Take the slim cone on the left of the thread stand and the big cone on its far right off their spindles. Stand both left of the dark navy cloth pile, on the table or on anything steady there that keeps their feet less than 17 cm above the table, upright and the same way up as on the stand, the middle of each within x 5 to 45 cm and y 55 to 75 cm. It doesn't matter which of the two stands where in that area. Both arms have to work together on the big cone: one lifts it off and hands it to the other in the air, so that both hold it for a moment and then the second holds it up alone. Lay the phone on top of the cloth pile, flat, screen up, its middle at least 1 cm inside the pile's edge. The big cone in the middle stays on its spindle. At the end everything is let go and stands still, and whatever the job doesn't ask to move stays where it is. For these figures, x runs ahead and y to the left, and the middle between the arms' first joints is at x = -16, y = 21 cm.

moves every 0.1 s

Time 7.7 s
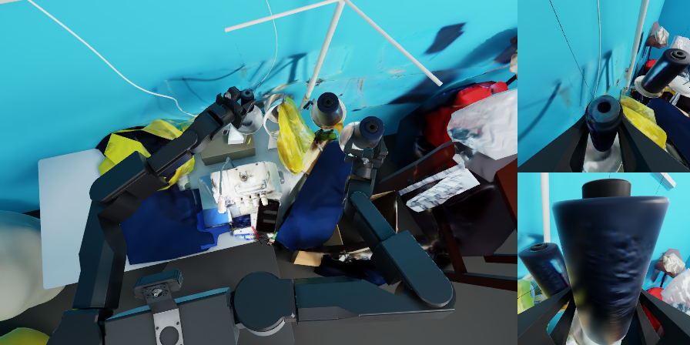C576 R584707336521490597596482478071e595672229 L495709365566529570571506430037e398698288

R489458492 L452487477
R488459492503498501490 L445500472500499497490e438510485
R479465492501496501490 L444508466e437515479
R471470492500495502490 L447515464499501499490
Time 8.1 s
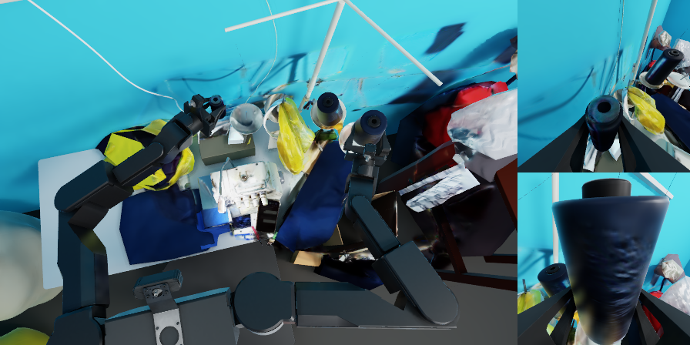C576 R579694334519491598596483480071e595670222 L471708357563527572574505433037e375700282

R456483494499491503490 L449516463499500499490
R448493495498488504490 L448514464500500498490
R443502496496487504490 L445510465500500498490
R442503498496487504490 L443510467500499498490
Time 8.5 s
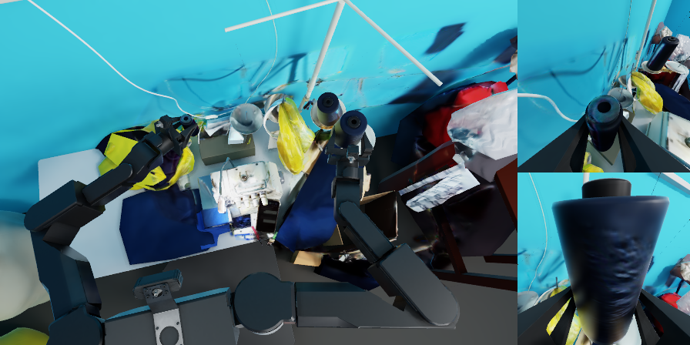C576 R562692332507496600599486492071e595671223 L449714345562528573575504435037e354705269

R438503499496486505490 L444509467500499498490
R440502498496486505490 L445510467499499498490
R441502496497486504490 L444511468499498498490
R442503495497487504490 L443510469
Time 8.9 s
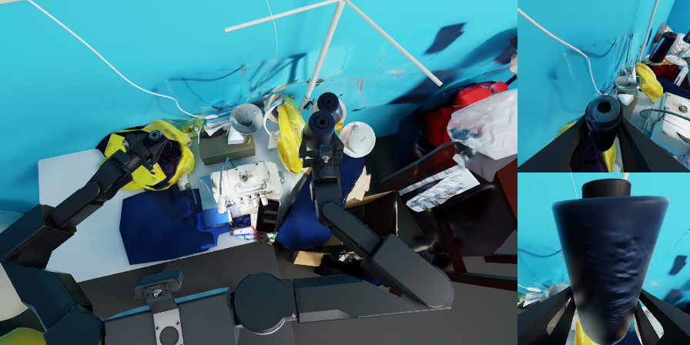C576 R542694331491502600599491509071e595673231 L426717333561527575577503436037e336706250

R441504494496486504490 L443512468499498498490
R440503493496485504490 L441512469499497499490
R443503492497486503490 L442512469
R444504491498486503490 L441511471499498499490
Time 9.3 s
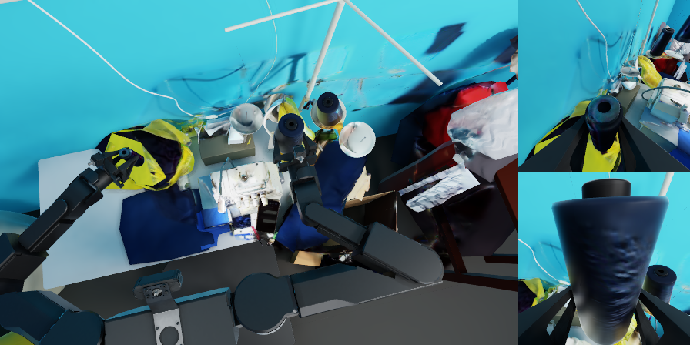C576 R521697329474507596596496526071e593677243 L404721321560526575578502437037e323702228

R442505489498485503490 L440513472499496498490
R443507488497486502490 L439516473499496499490
R444508487498486501490 L439520474498496500490
R443510485498485501490 L435521477498494500490
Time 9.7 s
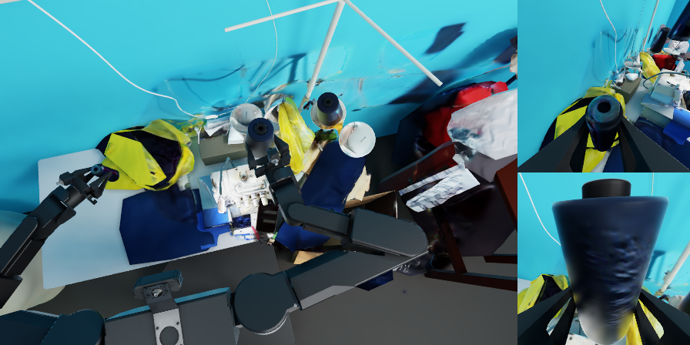C576 R501698326458507591591498542071e588681257 L382726310559524577579501438037e318695208

R445514484497485501490 L435525477498494501490
R445515483497485500490 L436530477497494501490
R446514482497485500490 L437537479497494502490
R446516481497485500490 L438543479496494503490
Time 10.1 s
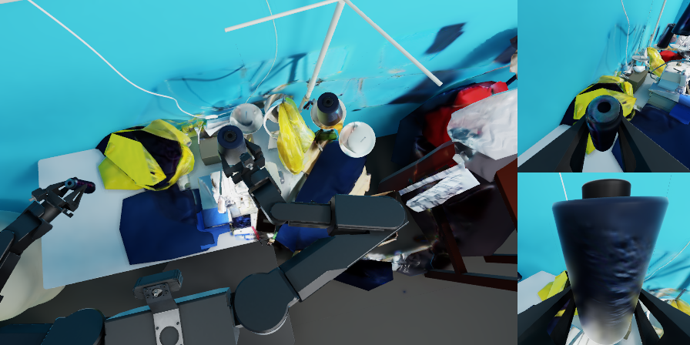C576 R483700322444506583583499556071e581685271 L363732303556523579581501442037e317689197

R447516481497486499490 L442548481495493503490
R447518480497486499490 L444551483496492503490
R446517479498485499490 L449554484496493503490
R448517481497486499490 L452557484495493503490
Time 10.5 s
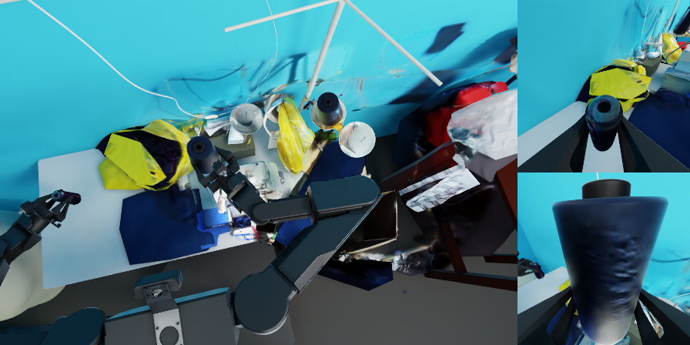C576 R460703315428506570570499572071e567690287 L340751295548527583586503449037e317690196

R449518484497486499490 L462552489496494502490
R450517486498487499490 L476549492496497501490
R452519487498488498490 L489545496497499500490
R450519485498487498490 L493543496
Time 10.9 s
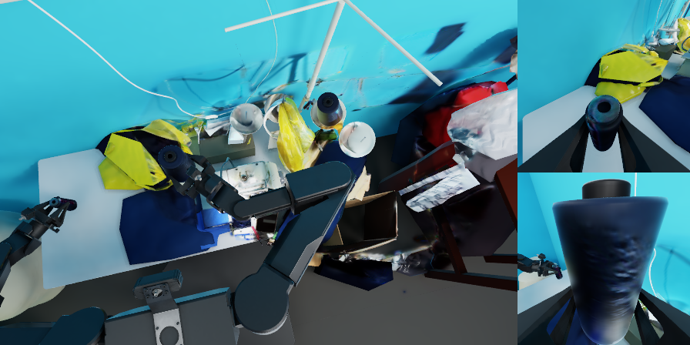C576 R441706309417506556556499583071e552694297 L331766293544529585588504453037e317696200

R451517485498487498490 L497543497
R454517487498488498490 L499543497
R462515490499491499490 L502536498
R469515492499493499490 L502529497
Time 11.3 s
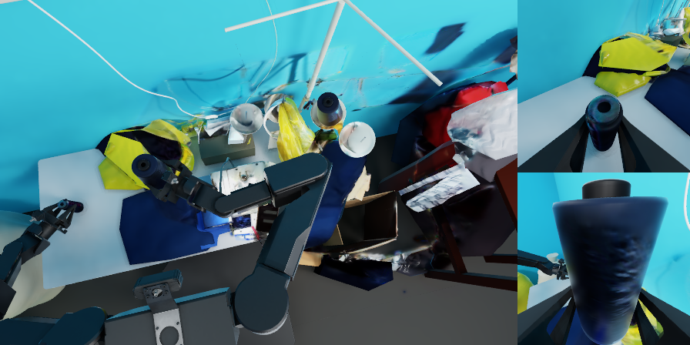C576 R425709304410506542542499591071e539697304 L330778293544530585588503453037e318703205

R477514494498494498490 L501523497
R482512495498496498490 L501522497
R491510497498498498490 L503517497
R495509497 L504512497
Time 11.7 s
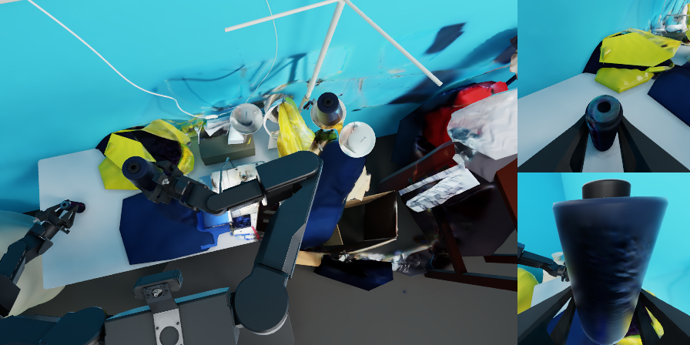C576 R419710303408507538538499592071e534698305 L329781293544529585589503454037e319706207

R499508497 L503509497
R499508498 L504509496
R499508498 L504508497
R499508498 L504508497
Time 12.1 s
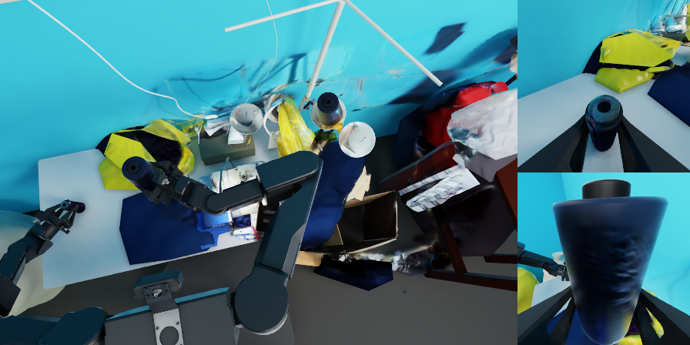C576 R419711303408507538538499592071e534698305 L329781293544529585589503454037e319706207

R499506498 L504508497
R499505498 L504508497
R499503498 L503508497
R499501499 L504508497
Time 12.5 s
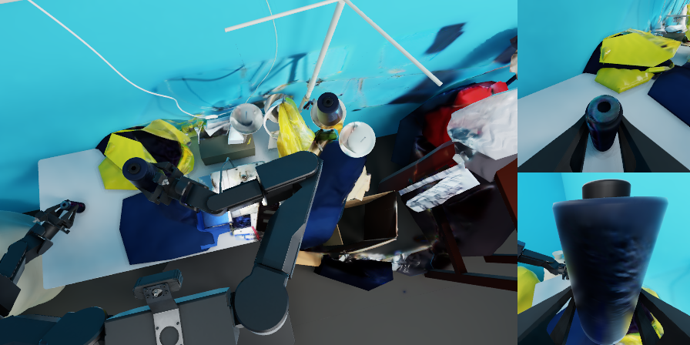C576 R419712302408508538538500593071e534698305 L329781293544529585589503454037e319706207

L503508497
L504508497
L503508497
L503508497498500500529
L503508497498500500529
L504507497498500500526
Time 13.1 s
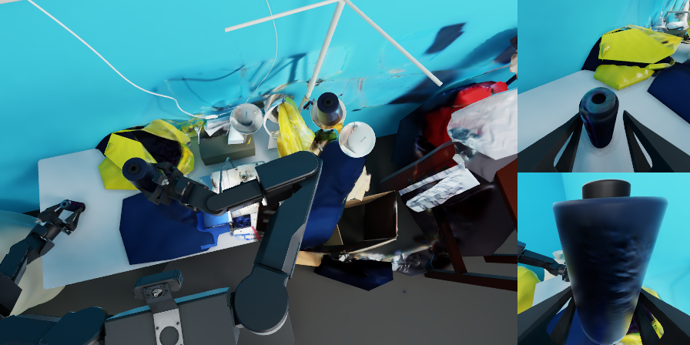C576 R419712302408509538538500593071e534698305 L330784292543531585589503454061e319707207

L502500500500500500507
L500497501
L500498501
L499498500
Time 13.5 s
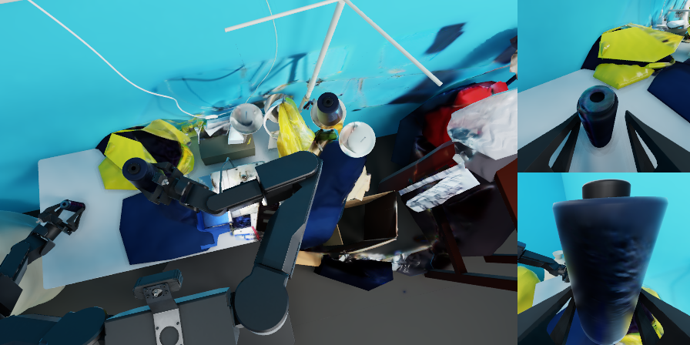C576 R419712302408509538538500593071e534698305 L330784292543531585589503454064e319707207

L498485498500500500536
L497472496500500500536
L496450493502501500523
L492434493503501501505
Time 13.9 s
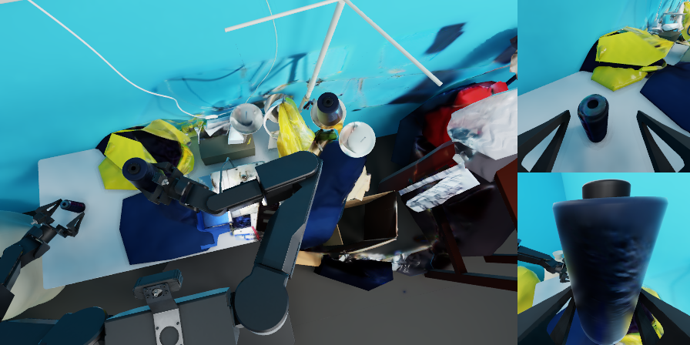C576 R419712302408509538538500593071e534698305 L330775289544534583588502452099e318700202

L504425499503506500500
L518425502503511499500
L532428509503516498500
L540433510503520498500
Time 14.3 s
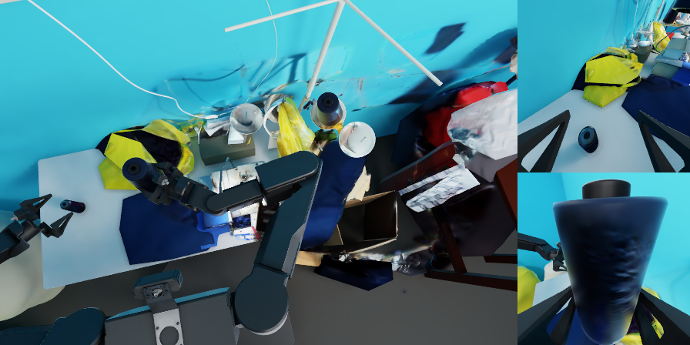C576 R419712302408509538538500593071e534698305 L337754288556534575580500440099e317688195

L540435513504520498500
L540437513504520498500
L544439514504520499500
L549442515504521498500
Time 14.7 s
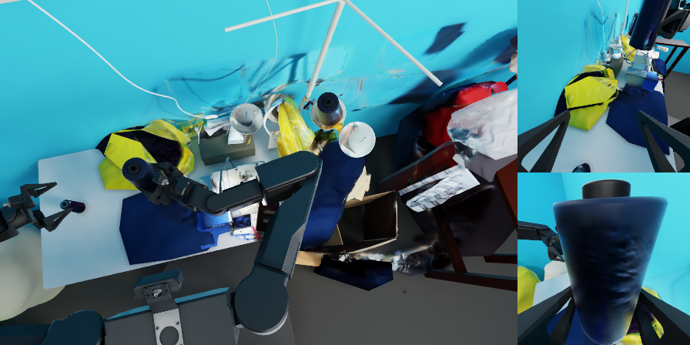C576 R419712302408509538538500593071e534698305 L354729291578533554557498418099e317686198

L553445512503520498500
L553450512503519499500
L559459508502519500500
L563466509501517499500
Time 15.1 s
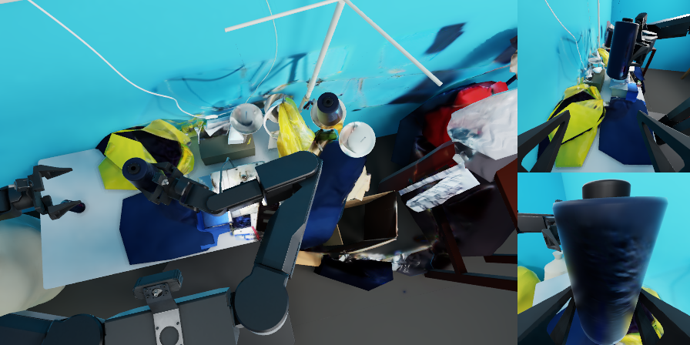C576 R419712302408509538538500593071e534698305 L375711296589531534536499407099e318686211

L567472507501516499500
L568475506501514500500
L566479504501513500500
L563481502502512500500
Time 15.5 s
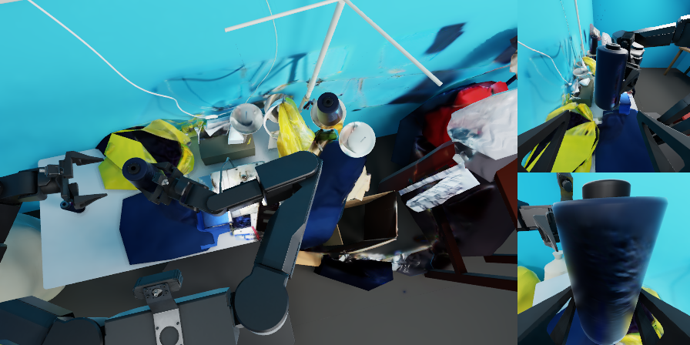C576 R419712302408509538538500593071e534698305 L399703300593531520521499402099e321684226

L551487502501509499500
L543490500500506499500
L537494501500503500500
L538495500501503500500
